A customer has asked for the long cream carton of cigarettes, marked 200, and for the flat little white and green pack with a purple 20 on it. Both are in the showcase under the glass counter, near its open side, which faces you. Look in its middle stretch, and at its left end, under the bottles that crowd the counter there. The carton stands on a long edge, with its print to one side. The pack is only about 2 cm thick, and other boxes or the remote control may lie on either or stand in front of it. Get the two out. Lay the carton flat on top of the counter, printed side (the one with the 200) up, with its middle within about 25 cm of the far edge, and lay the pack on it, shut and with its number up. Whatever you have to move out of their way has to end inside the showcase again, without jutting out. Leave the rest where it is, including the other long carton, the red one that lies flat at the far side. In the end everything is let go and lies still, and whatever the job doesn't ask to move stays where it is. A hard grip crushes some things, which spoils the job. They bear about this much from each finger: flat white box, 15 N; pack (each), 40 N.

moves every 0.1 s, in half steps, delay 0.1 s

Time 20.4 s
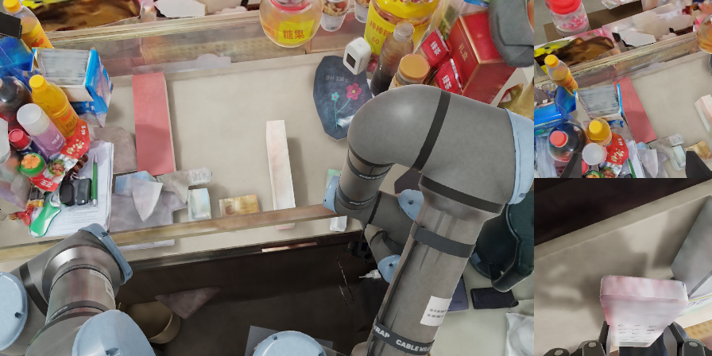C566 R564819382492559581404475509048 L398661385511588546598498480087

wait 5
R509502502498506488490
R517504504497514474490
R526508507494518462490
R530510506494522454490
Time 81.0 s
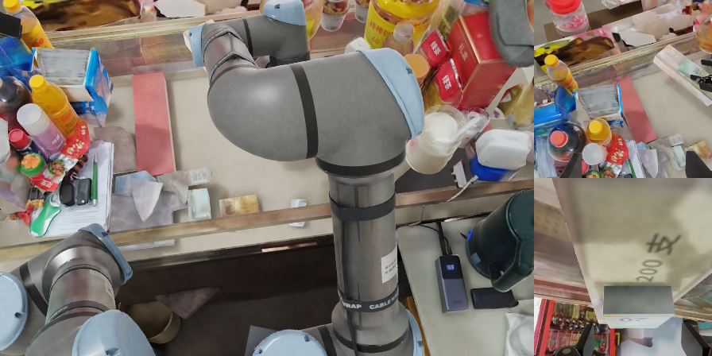C566 R478758444448557564422501437075 L398661385511588546598498480087

hold
hold
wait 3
R509462494
R527380474
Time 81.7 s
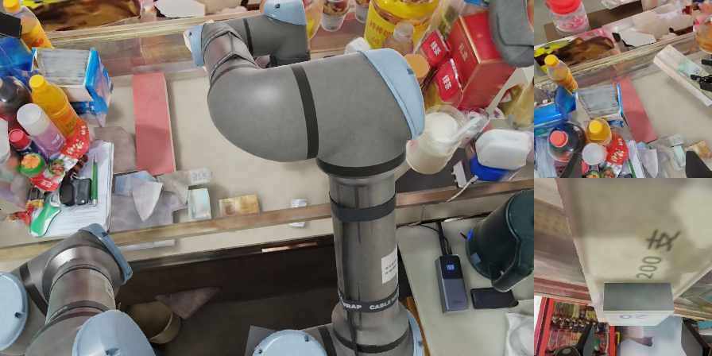C566 R478757444448557564422501437075 L398661385511588546598498480087

R544302448
R550284438
R540328447
R527386462
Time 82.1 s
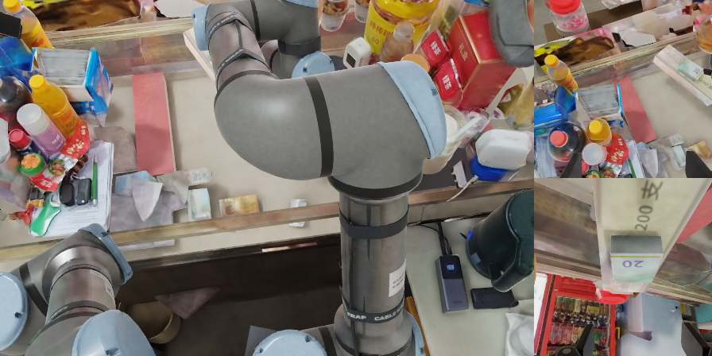C566 R483736438448557564422501437075 L398661385511588546598498480087

R515438476
R508470488
R503486493
R502494498
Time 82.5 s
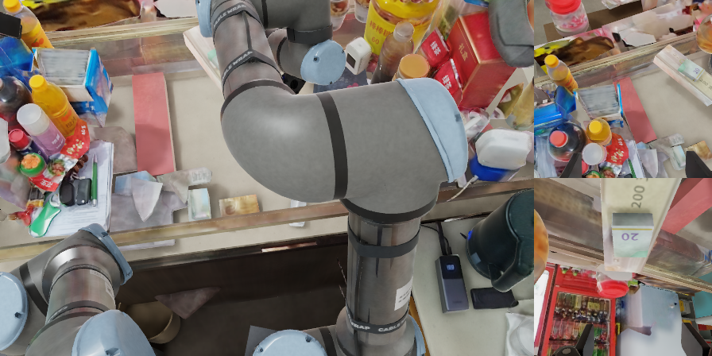C566 R485728436448557564422501437075 L398661385511588546598498480087

hold
hold
hold
hold
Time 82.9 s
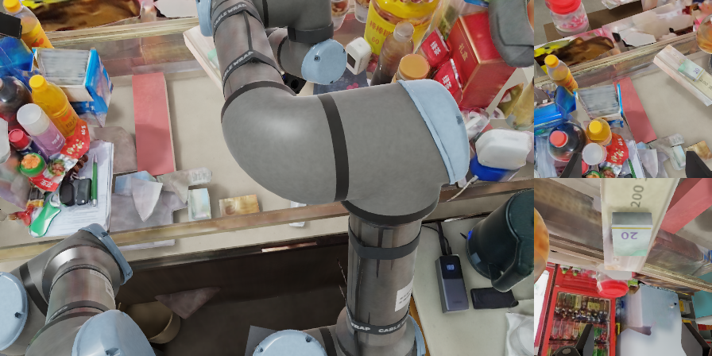C566 R485728435448557564422501437075 L398661385511588546598498480087

hold
hold
hold
hold
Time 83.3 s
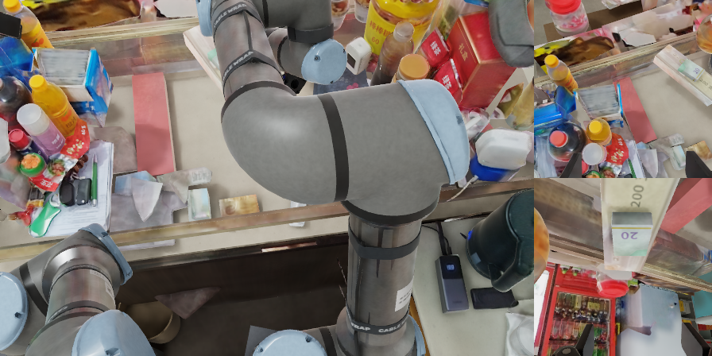C566 R485728435448557564422501437075 L398661385511588546598498480087

hold
hold
hold
hold
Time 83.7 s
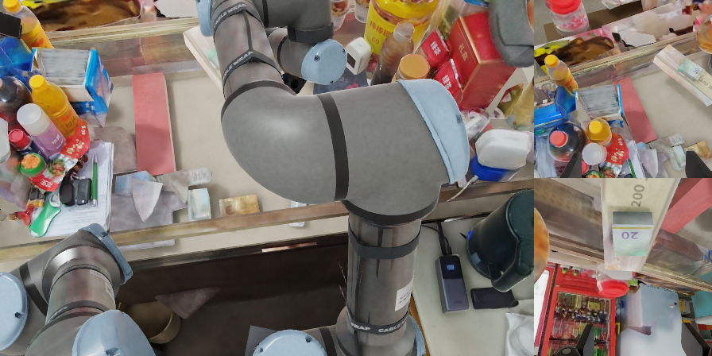C566 R485728436448557564422501437075 L398661385511588546598498480087

hold
hold
hold
hold
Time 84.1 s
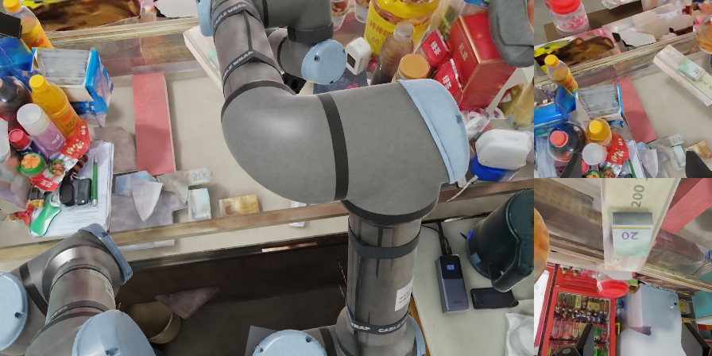C566 R485728436448557564422501437075 L398661385511588546598498480087

done
